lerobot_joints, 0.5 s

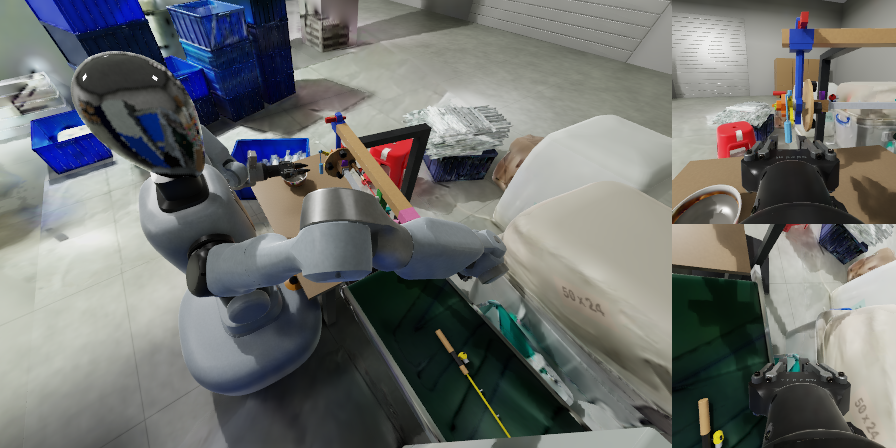R joints -102 -56 28 80 66 8 -29, 633 -432 600, 51 8 -85, 85 -15 50, 21. L joints 47 15 40 -140 -63 -36 -39, 419 292 588, 98 -14 -17, -14 -99 1, 33. Camera 75 -585 1304, 32 57 -76, 87 -49 0
{"right_j1.pos": -102.5, "right_j2.pos": -55.8, "right_j3.pos": 27.7, "right_j4.pos": 80.0, "right_j5.pos": 65.7, "right_j6.pos": 7.9, "right_j7.pos": -29.3, "right_grip.pos": 20, "left_j1.pos": 46.7, "left_j2.pos": 15.2, "left_j3.pos": 40.3, "left_j4.pos": -140.4, "left_j5.pos": -63.3, "left_j6.pos": -36.2, "left_j7.pos": -39.2, "left_grip.pos": 32}

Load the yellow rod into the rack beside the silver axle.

{"right_j1.pos": -107.7, "right_j2.pos": -53.2, "right_j3.pos": 11.3, "right_j4.pos": 69.6, "right_j5.pos": 54.6, "right_j6.pos": 17.9, "right_j7.pos": -44.5, "right_grip.pos": 21, "left_j1.pos": 46.7, "left_j2.pos": 15.2, "left_j3.pos": 40.3, "left_j4.pos": -140.4, "left_j5.pos": -63.3, "left_j6.pos": -36.2, "left_j7.pos": -39.2, "left_grip.pos": 33}
